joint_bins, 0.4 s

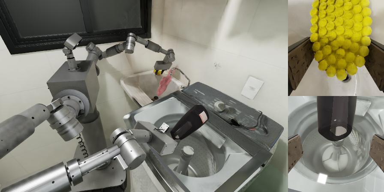R joints 26 -26 -27 -131 105 31 -9, 414 -409 152, 67 42 -62, 56 -83 4, 78. L joints -40 103 -75 71 -18 72 -101, 575 467 39, -17 48 -86, 98 19 -8, 54. Camera 248 -797 645, 11 82 -56, 99 -14 0

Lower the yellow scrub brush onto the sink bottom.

128 128 128 128 128 128 128 255 124 123 131 111 108 166 126 44
